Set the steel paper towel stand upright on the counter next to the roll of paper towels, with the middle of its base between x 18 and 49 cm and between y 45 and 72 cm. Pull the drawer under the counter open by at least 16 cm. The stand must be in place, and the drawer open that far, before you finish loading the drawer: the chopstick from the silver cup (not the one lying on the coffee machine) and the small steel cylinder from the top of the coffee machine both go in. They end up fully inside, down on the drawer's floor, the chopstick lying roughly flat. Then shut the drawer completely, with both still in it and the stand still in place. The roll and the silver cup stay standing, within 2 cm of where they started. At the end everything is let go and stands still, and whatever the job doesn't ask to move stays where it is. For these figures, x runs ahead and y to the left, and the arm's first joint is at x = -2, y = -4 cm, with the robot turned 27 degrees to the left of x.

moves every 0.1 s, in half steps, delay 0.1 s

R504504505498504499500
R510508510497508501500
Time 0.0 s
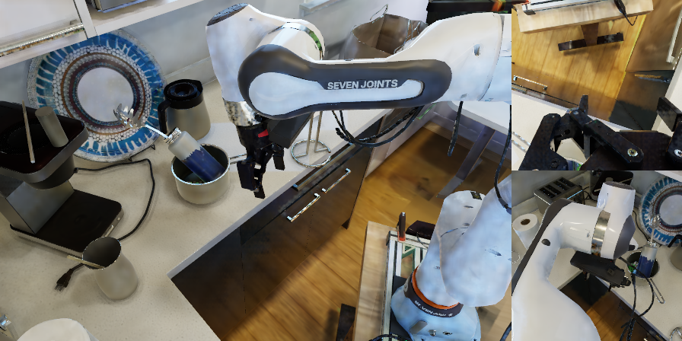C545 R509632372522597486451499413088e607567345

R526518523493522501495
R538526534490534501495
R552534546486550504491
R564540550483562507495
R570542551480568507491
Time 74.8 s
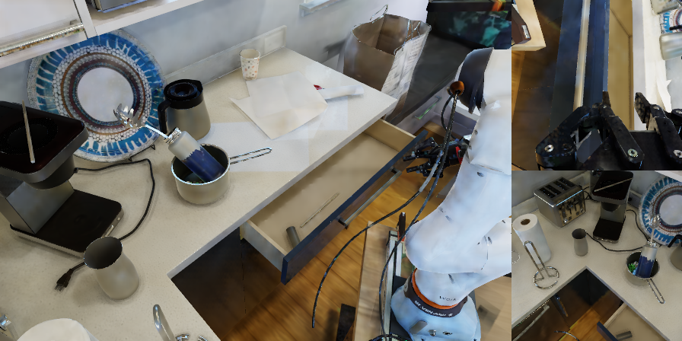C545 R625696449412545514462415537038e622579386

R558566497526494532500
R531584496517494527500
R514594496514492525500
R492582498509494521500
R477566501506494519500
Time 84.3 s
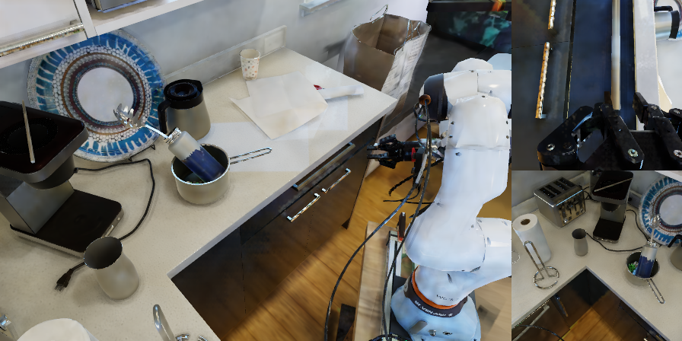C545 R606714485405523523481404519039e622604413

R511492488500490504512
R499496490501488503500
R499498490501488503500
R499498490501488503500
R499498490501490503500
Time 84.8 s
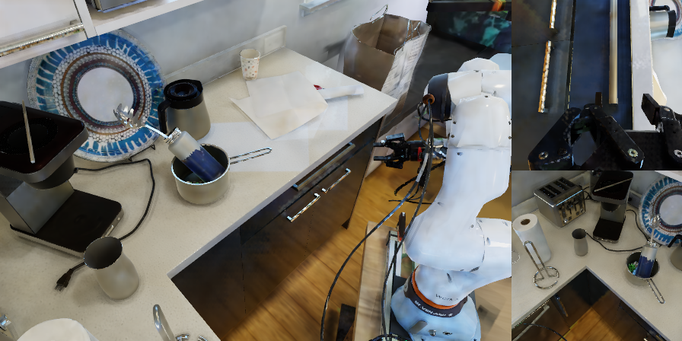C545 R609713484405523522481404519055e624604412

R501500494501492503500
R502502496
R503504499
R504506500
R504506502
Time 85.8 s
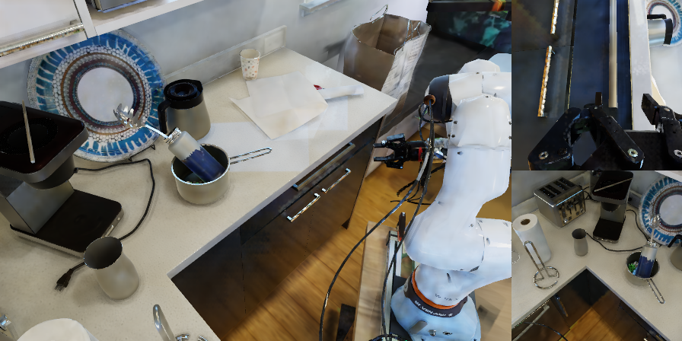C545 R609713483404522518482403518055e626606413

hold
hold
hold
hold
hold
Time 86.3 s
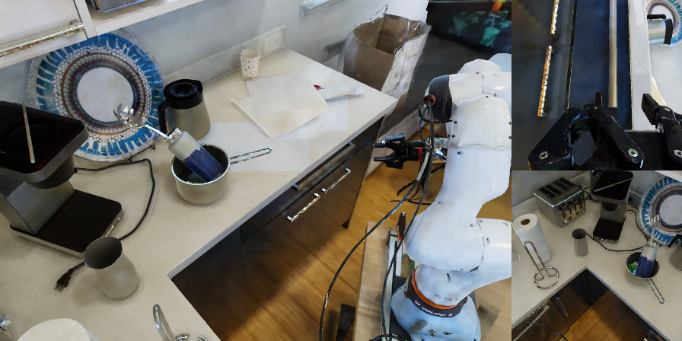C545 R609713483404522518482403518055e626606413

hold
hold
hold
hold
hold
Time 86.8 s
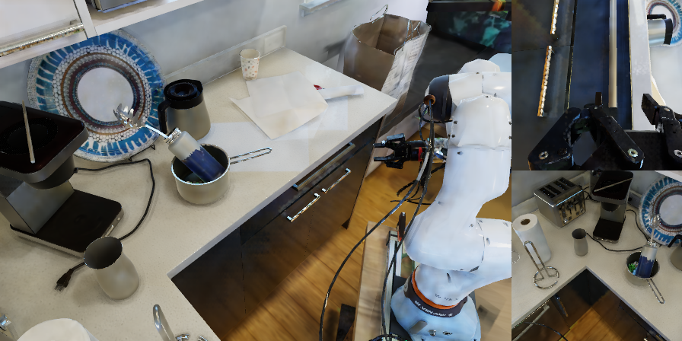C545 R609713483404522518482403518055e626606413

done
